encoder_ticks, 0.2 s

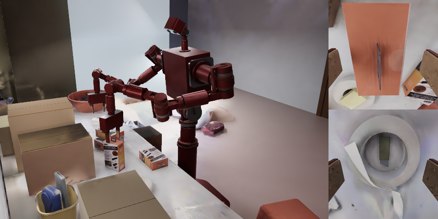R joints 139 -57 -76 -67 14 117 63, 445 -597 99, 0 0 -100, -100 -1 0, 74. L joints 5 105 -14 -42 -71 94 3, 536 96 185, -1 -1 -100, -86 -52 1, 73. Base. Head 0 60. Camera 932 1544 889, -41 -84 -34, -90 44 0
3624,1395,1184,1284,2210,3377,2766,74,2099,3246,1885,1569,1238,3115,2087,73,0,0,2048,2049,2730

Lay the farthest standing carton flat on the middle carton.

3624,1395,1184,1284,2210,3377,2766,74,2102,3241,1912,1569,1221,3093,2087,74,0,0,2048,2048,2729
